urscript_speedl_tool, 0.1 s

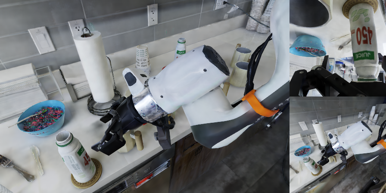R -144 358 270, -78 63 3, -3 1 -100, 88. Camera 521, -3 65 76, 100 5 0

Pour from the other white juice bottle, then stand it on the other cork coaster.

speedl(in_tool([0.034, -0.121, -0.068, 0.22, -0.03, 0.16]), a=5)
rq_move(0)
